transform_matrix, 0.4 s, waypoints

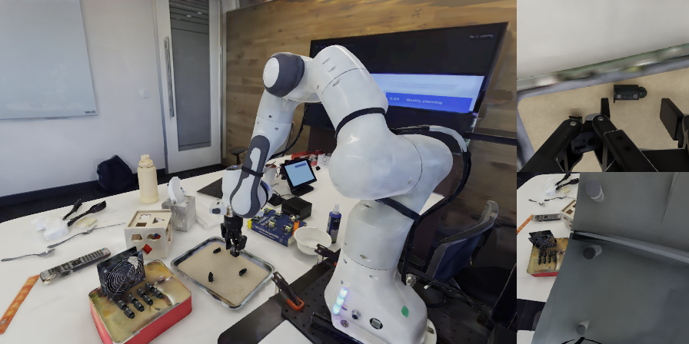R 491 -41 33, -1 0 -100, -100 6 1, 52. Camera -131 487 664, 65 -68 -35, -70 -71 6
matrix: -0.058 -0.998 -0.010 0.491 -0.998 0.058 0.002 -0.041 -0.002 0.010 -1.000 0.033; gripper: 0.052

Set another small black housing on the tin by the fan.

matrix: -0.068 -0.998 -0.007 0.492 -0.998 0.068 -0.001 -0.043 0.001 0.007 -1.000 0.020
